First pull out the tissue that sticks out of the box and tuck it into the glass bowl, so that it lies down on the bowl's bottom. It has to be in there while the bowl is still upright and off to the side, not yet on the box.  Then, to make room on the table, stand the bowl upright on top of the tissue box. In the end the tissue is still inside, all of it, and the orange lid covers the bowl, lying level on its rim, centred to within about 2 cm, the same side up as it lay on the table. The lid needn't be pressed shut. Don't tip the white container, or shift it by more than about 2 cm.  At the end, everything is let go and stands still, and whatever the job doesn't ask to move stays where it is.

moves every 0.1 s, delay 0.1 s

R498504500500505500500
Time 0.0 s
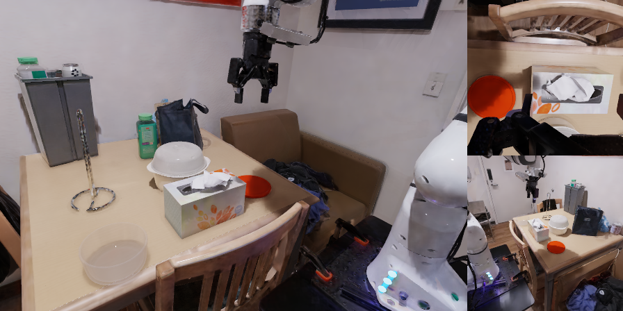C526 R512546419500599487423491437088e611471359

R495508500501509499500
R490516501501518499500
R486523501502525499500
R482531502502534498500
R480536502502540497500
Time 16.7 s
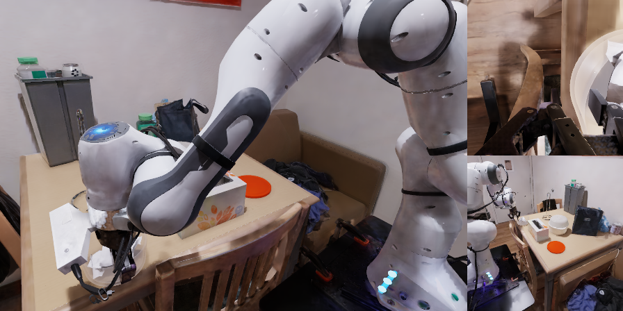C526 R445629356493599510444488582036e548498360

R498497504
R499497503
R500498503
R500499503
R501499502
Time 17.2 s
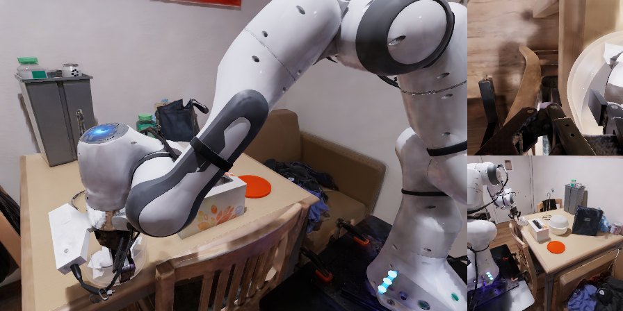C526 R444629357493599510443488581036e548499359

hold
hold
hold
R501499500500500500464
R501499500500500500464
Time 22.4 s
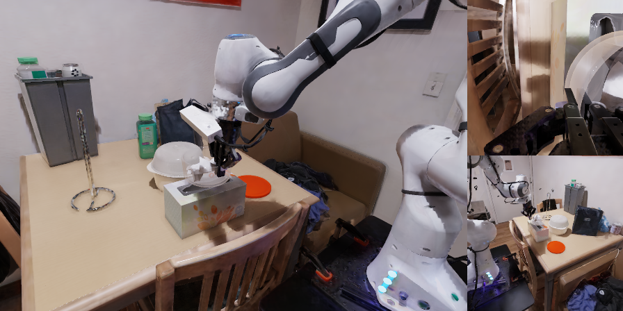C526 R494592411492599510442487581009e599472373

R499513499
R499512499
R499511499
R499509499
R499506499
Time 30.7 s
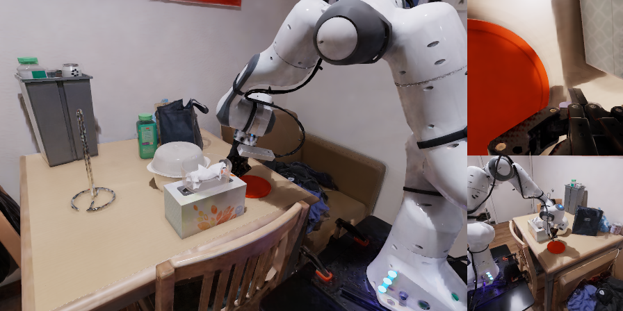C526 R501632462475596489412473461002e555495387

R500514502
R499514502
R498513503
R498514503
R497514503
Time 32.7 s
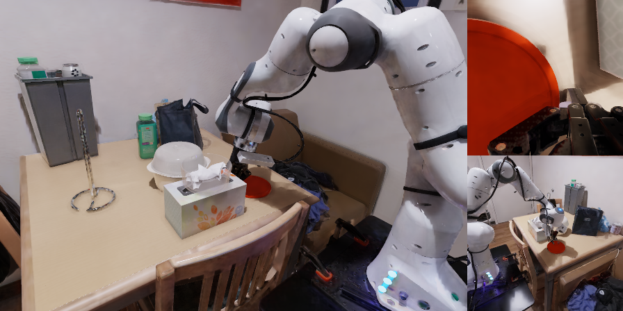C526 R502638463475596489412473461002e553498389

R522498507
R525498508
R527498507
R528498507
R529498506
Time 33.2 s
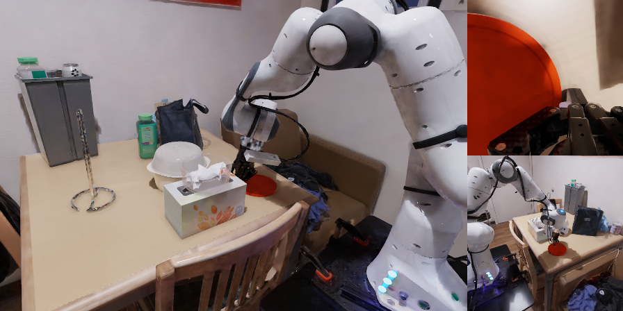C526 R509638467476597490412474461002e555497391

R528498505
R528498504
R528498504
R528498504
R528498504
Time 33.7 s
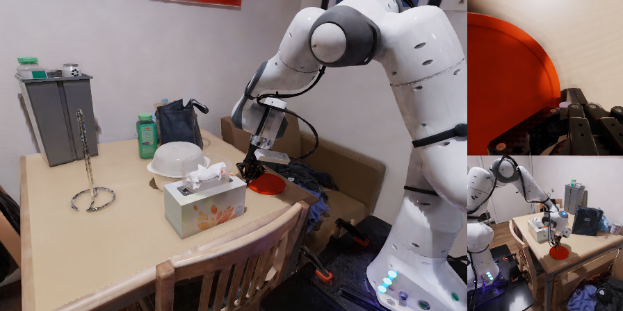C526 R518638471476597491412474461002e557496393

R527498503497499500498
R527498503497498500498
R527498503497498500498
R528498504497498500498
R528498504e512495510
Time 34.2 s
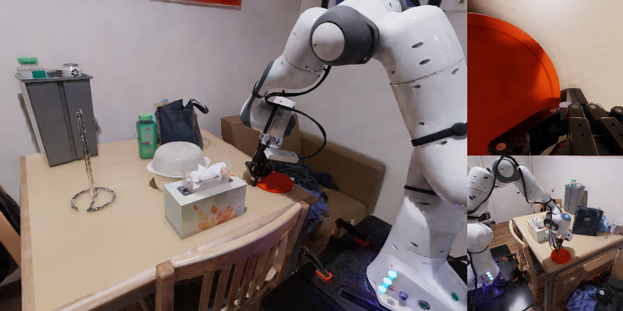C526 R527638475476597491412474461002e559496396

R528498504e513495509
R525498502
R521499500
R516499498
R513498497
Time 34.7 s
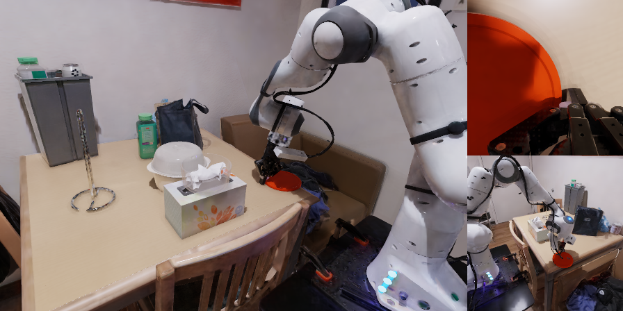C526 R535638479476597491412474461002e561495399

R509498495
R507498494
R505498493
R504498493
R504498494
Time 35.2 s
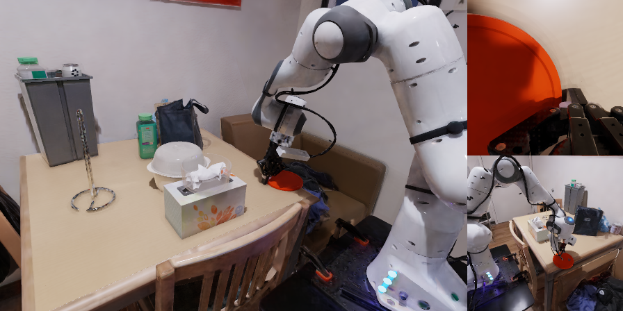C526 R537638479476597490412474460002e562495400

R503498496
R501498498
hold
hold
hold
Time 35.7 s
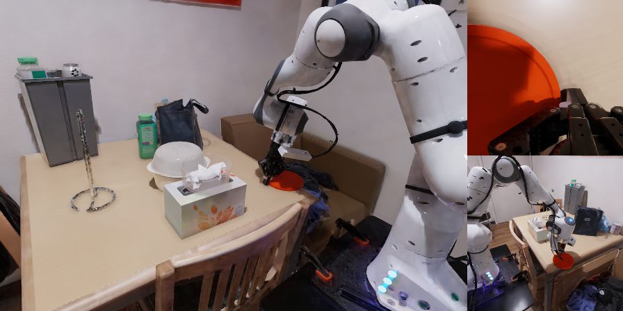C526 R538638478476596488412473460002e563494400

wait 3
R498489501499501505498
R497478501496501509498
R505465505493501518498
R514456510490502526498
R535458522488503533514
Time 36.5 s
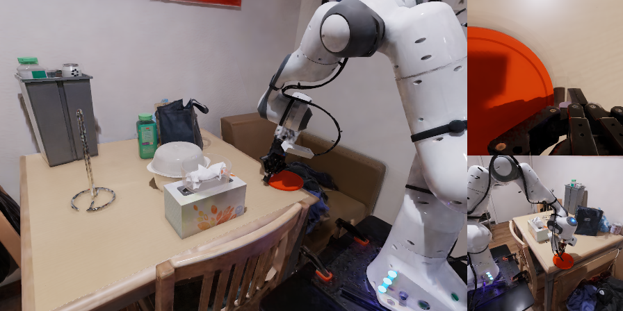C526 R539632477468593482415463462002e568492402

R552464531486503538513
R563477538486503540519
R566491542486503540509
R563510543485501540516
R559525542484500540508
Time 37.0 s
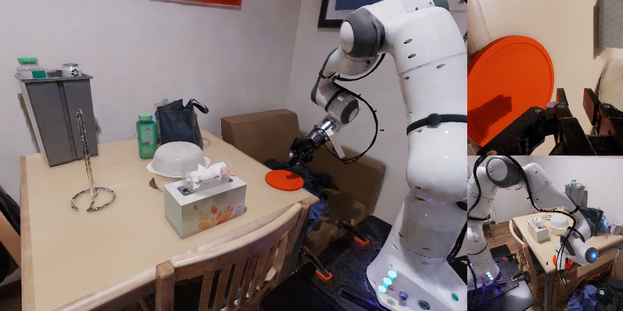C526 R562616485427561469443421476025e588496419

R551537539484498537513e569618584
R545542536485497535506e575627567
R528550529488497530506
R514555523491497525500
R499557515493496518500
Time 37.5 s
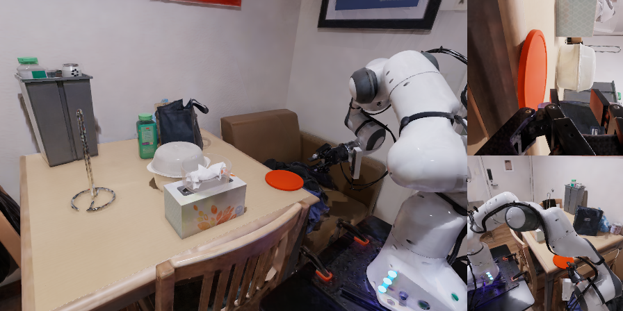C526 R584623494408518464483402494040e611527443

R489556510494496514500
R487540508496496508500
R489525508497498505500
R493513509497499502500
R496506510
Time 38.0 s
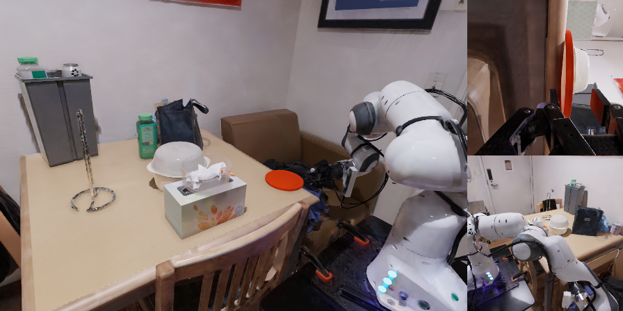C526 R583637495408504460497400497040e619551447

R496504509497501501500
R496506507497501502500
R496507504498501502500
R497507502
R498505501
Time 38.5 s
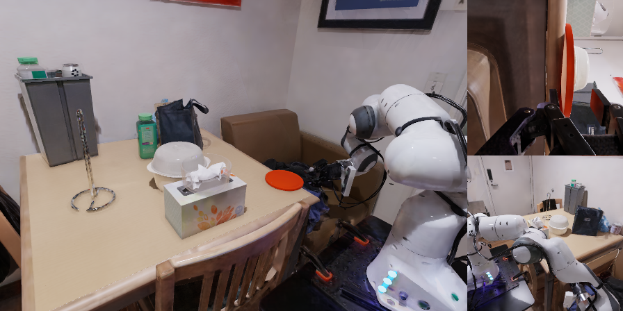C526 R582637497408502460498400499040e620554446

hold
R500498501
R500497501
R500497500
R500498499
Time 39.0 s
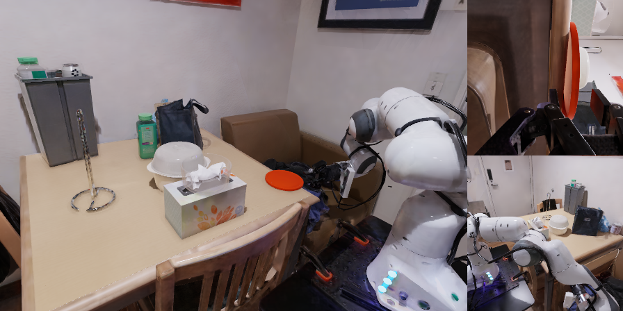C526 R582639498408502460499400499040e620556446

hold
hold
hold
hold
hold
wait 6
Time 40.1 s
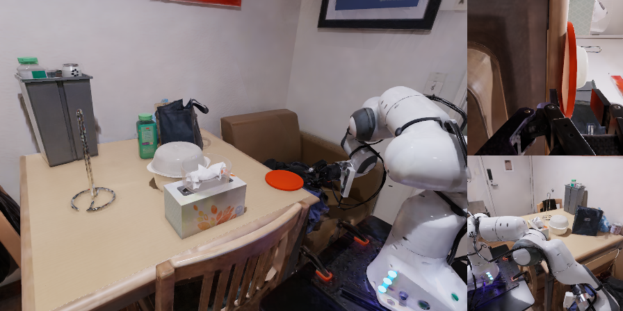C526 R582638498408501461499400499040e620555446

R499502499
R499502500
R499502500
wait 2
R501502500
R501502500
R501502500
R493501497
R484500494500500500500
R476499490
R471497489499500502500
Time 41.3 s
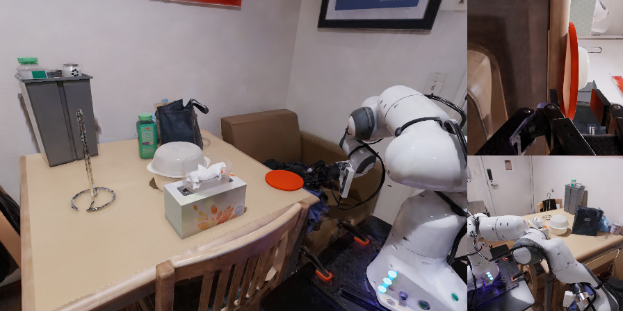C526 R580638497408502460498400500040e619554447

R478496492
R487496496
R495496500500503501500
R499496502500503501500
R499497503500503501500
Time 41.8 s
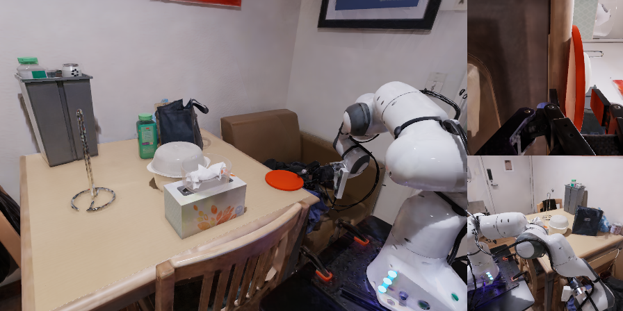C526 R574638493409501459499400500040e614551447

R499497503
R498499503
R499500502
hold
hold
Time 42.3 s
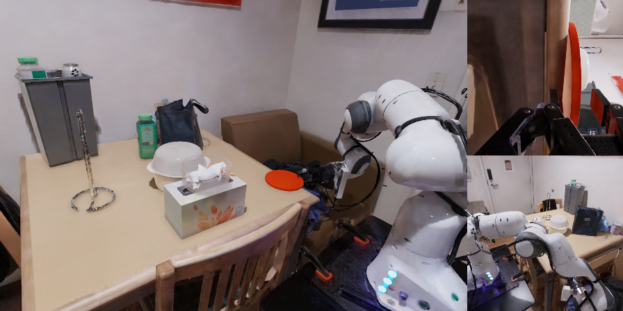C526 R574637494408500461499400500040e615550447

hold
hold
R500501500500499500460
R500500500500499500460
R500501500500499500464
R500501500500499500474
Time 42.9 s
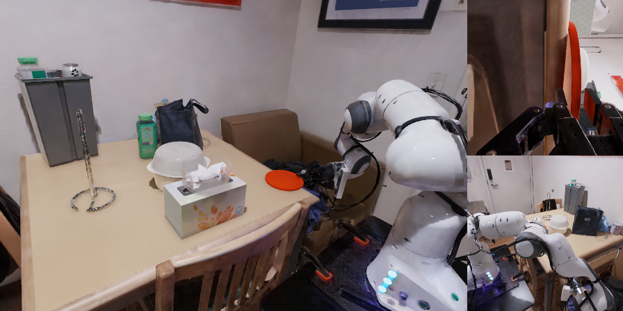C526 R574637494408500461500400500021e615550447

R500501500500499500484
R500500500500499500490
R500501500500499500490
R500501500500499500490
R500485500
R501468500
R500445499
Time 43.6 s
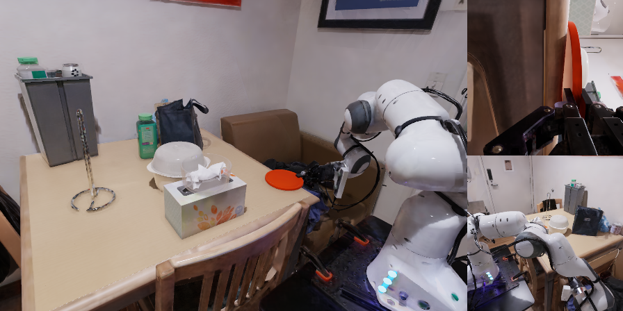C526 R573636495408500461500400500010e615548447

R500426497
R497416488
R493413479498500498490
R481416462498500497490
R471420448497500496490
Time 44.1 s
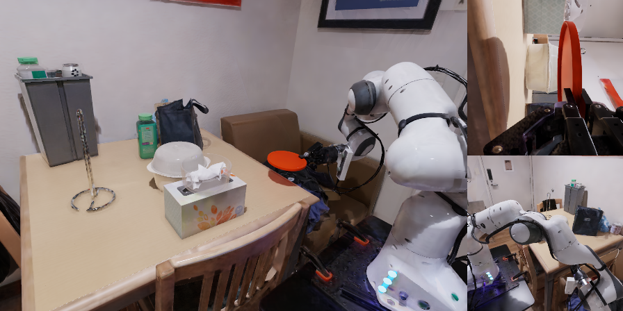C526 R573613496409500459501400497010e612532444

R462427434497499496490e476399449
R457434426498500495490e478402439
R455438422499500495490
R454439420500501495490
R450445420500501495490
